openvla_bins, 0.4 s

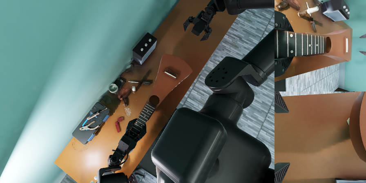R 348 -349 962, 0 21 98, -80 -58 12, 106. L 16 181 872, 46 -60 66, 84 53 -12, 51. Camera 1041, 0 -21 -98

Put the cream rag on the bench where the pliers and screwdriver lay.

133 119 128 128 128 128 250 151 99 144 128 128 128 23
